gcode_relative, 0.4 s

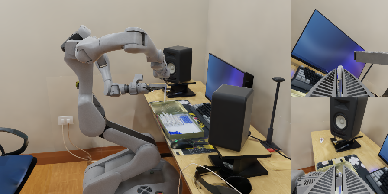R 486 111 254, 29 79 -55, 95 -30 6, 14. L 491 125 193, 96 -27 11, -28 -77 57, 11. Camera 108 -1759 819, 13 93 -34, 99 -13 0

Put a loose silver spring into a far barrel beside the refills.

T1 G91 G1 X-0.3 Y-0.3 Z0.2 A0.0 B0.0 C0.0 S15.8
T2 G91 G1 X0.0 Y0.0 Z0.0 A0.0 B0.0 C0.0 S0.0
